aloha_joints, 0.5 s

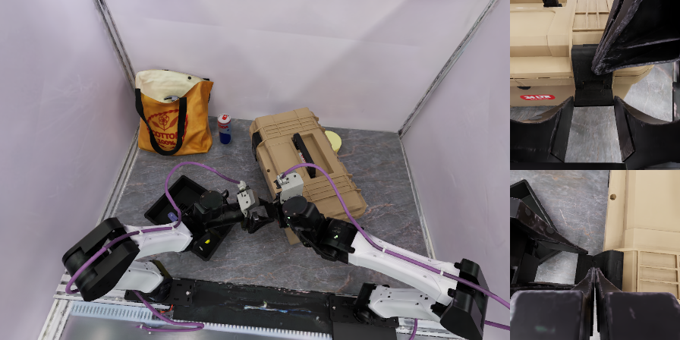R joints 62 70 52 -14 31 16, 230 -26 215, 78 42 -46, 48 -88 1, 0. L joints -41 76 23 45 27 4, 227 3 171, 36 -93 -10, -93 -37 -1, 51. Camera -144 30 953, 55 3 -84, 9 -100 3
[-0.719, 1.319, 0.397, 0.794, 0.476, 0.074, 0.62, 1.085, 1.224, 0.909, -0.249, 0.541, 0.287, 0.00]

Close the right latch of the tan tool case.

[-0.716, 1.394, 0.337, 0.876, 0.458, 0.081, 0.58, 1.080, 1.222, 0.900, -0.244, 0.529, 0.276, 0.00]
